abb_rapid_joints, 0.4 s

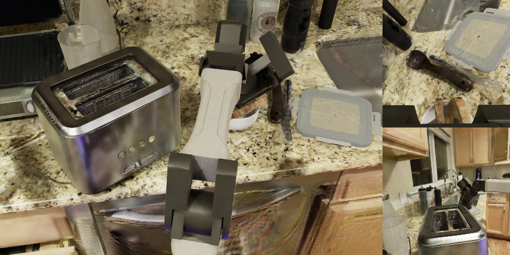R joints -19 138 140 -47 26 55, 565 -238 94, 46 -62 -63, -88 -24 -41, 25. Camera -116 -11 711, 69 -10 -71, -15 -99 0
MoveAbsJ [-18.9,137.6,140.2,-47.4,26.2,55.0], vmax, fine, tool0;
g_MoveTo 25.0;

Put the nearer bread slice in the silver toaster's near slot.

MoveAbsJ [-18.8,135.9,139.2,-47.0,26.9,54.8], vmax, fine, tool0;
g_MoveTo 24.6;
